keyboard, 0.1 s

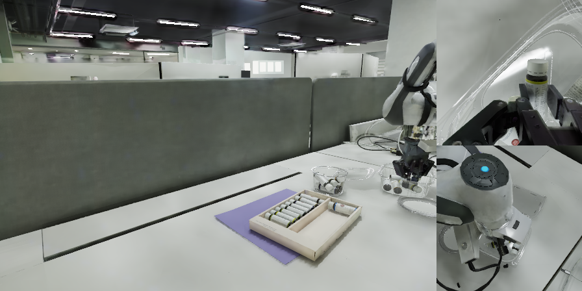R 659 356 831, 0 100 0, -99 0 -10, 23. Camera 376, -1 23 97, 100 3 0

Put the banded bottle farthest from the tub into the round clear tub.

> r10 w1 x23
